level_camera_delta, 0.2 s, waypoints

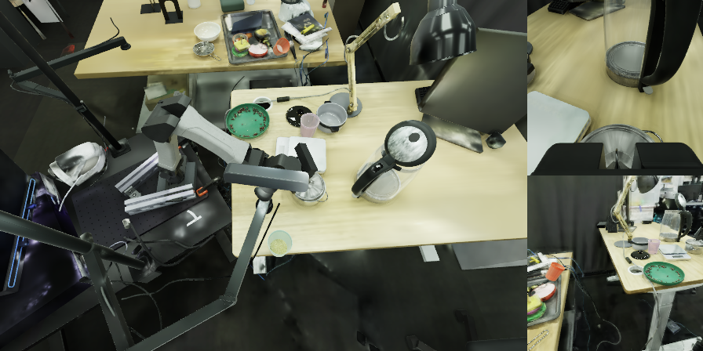R 143 745 361, 83 50 25, 29 -1 -96, 2. Camera 831, 0 89 46, 100 0 0

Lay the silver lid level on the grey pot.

R512455534499500495498
